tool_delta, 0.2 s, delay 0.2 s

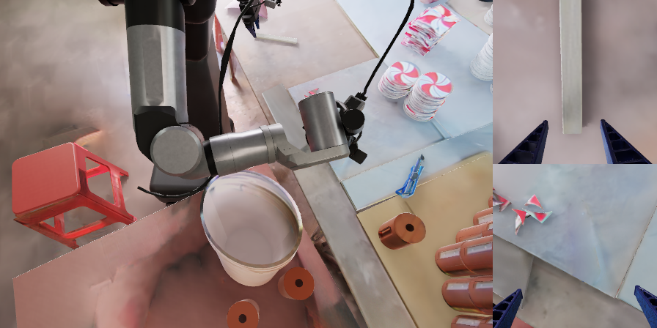R 214 685 380, 36 82 45, 77 0 -64, 103. L 0 822 985, 27 96 -7, -26 0 -97, 50. Camera 850, -5 91 42, 100 5 0

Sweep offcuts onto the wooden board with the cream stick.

R500500500 L497498508500499501458
